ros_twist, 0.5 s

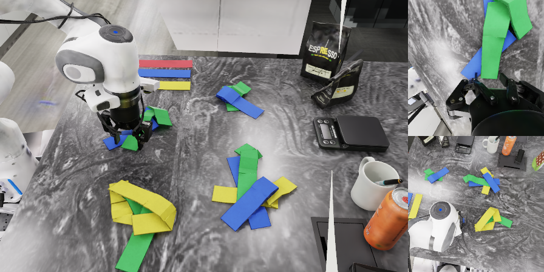R 363 -64 16, -5 3 -100, 91 -40 -6, 66. Camera 472 -766 711, 11 71 -70, 99 -14 1

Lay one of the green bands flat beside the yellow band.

twist: {linear: {x: 0.000, y: -0.001, z: -0.001}, angular: {x: 0.00, y: 0.00, z: 0.00}}
gripper: {position: 0.063}
